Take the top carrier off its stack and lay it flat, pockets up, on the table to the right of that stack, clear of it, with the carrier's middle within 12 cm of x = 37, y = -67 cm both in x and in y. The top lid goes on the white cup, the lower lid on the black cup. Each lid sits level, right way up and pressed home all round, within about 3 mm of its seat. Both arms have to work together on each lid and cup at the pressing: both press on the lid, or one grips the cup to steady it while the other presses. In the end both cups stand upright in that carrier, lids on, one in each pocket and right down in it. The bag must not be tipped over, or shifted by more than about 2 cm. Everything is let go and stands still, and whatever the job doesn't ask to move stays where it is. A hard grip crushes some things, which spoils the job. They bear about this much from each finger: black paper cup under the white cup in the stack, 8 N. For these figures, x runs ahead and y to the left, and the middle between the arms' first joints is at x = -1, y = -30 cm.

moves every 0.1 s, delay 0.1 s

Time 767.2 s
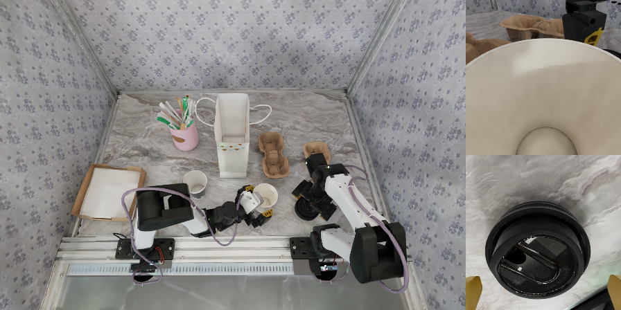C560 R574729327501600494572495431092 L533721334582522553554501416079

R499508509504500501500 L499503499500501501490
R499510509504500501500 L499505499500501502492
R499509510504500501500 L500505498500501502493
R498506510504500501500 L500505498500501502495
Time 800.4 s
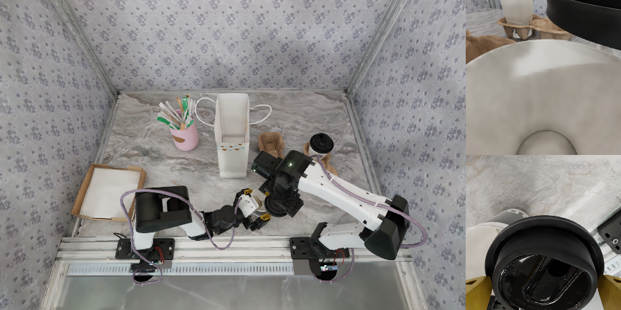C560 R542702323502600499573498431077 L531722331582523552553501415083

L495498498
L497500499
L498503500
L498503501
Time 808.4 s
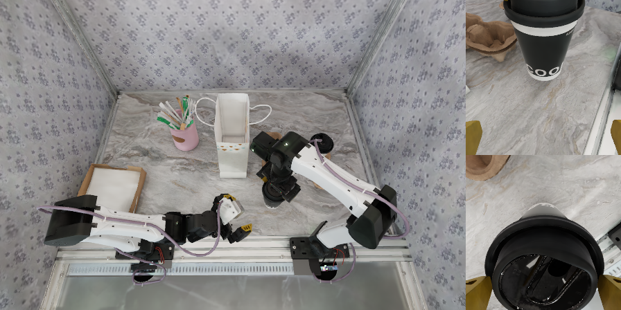C560 R543696334501600500570499429077 L513709318577543547552499415093

R542491515506489499500 L493505502500498505500
R542493515506489499500 L495503501500499504500
R541492516507489499500 L496501500
R541492517508488499500
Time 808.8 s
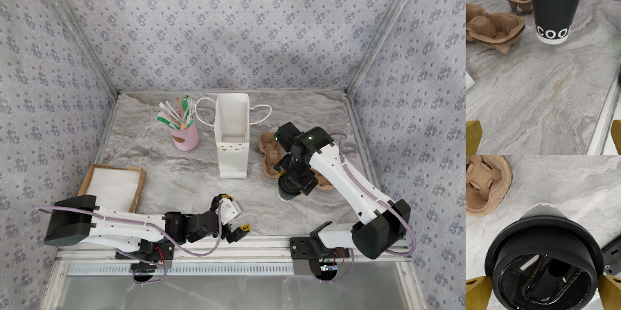C560 R558695340502600503572500431077 L511710318575546548554502416093

R539492518508488499500
R539492520509487499500
R539492522510487500500
R538492524511487500500
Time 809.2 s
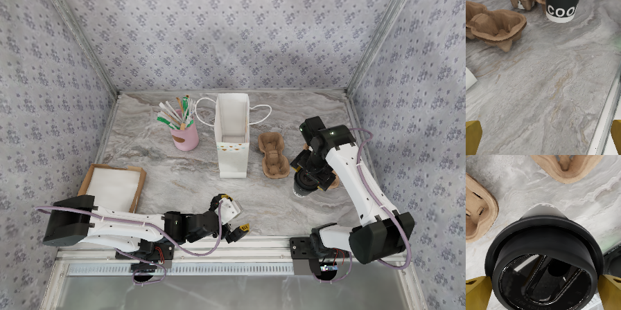C560 R570695343503600504574500432077 L511710318574547548554502416093

R534492526511488500500
R527492527511488501500
R522492528510490501500
R517493528510491501500
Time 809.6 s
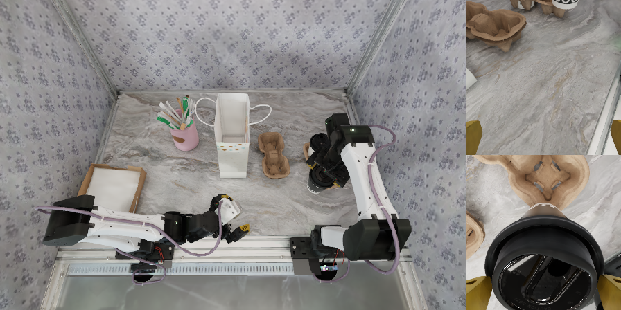C560 R583695345504600505576500435077 L511710318574547548554502416093

R510492526510492501500
R508490527510495502500
R507489527509497502500
R508490527508499502500
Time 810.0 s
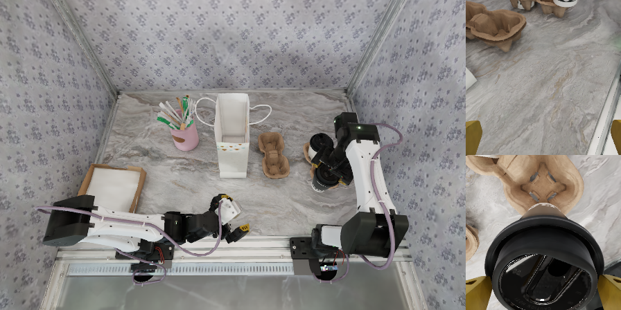C560 R586696348503600504577500436077 L511710318574547548554502416093

R507490526508499501500
R506490525509500501500
R507489525509500501500
R508489525509500501500
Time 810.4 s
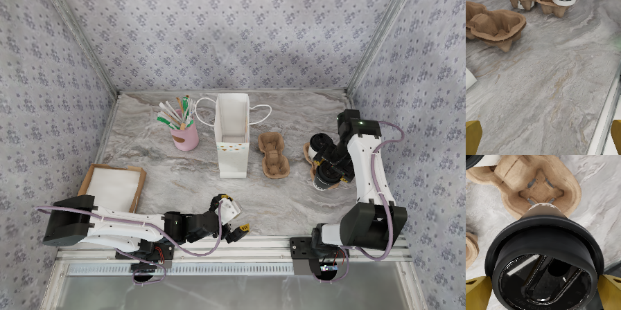C560 R588697350503600503575500434077 L511710318574547548554502416093

R506489524509500501500
R504489522509499501500
R502489521509498501500
R502489520510498501500
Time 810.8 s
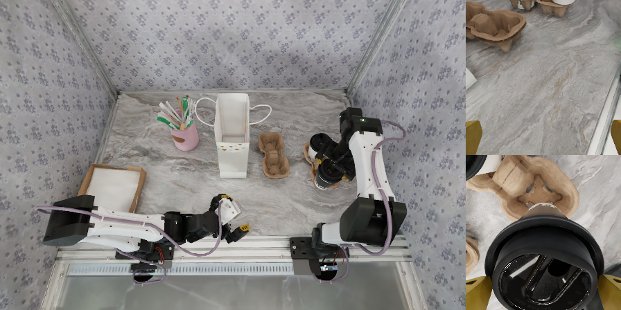C560 R589697351503600502575499433077 L511710318574547548554502416093

R502489519510498501500
R502489519510498501500
R501490516508498501500
R500494512506498500500
